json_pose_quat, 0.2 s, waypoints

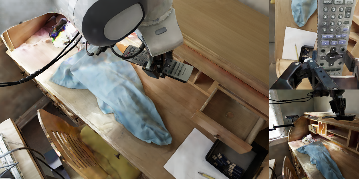R 630 -74 441, 18 -19 -97, 89 44 8, 48. Camera 379 -276 972, 25 34 -91, 80 -60 0
{"arm": {"position": [0.630, -0.074, 0.441], "rotation": [0.128, 0.527, 0.840, -0.033], "gripper": 0.048}}

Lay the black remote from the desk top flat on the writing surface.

{"arm": {"position": [0.593, -0.091, 0.408], "rotation": [0.126, 0.531, 0.838, -0.026], "gripper": 0.008}}
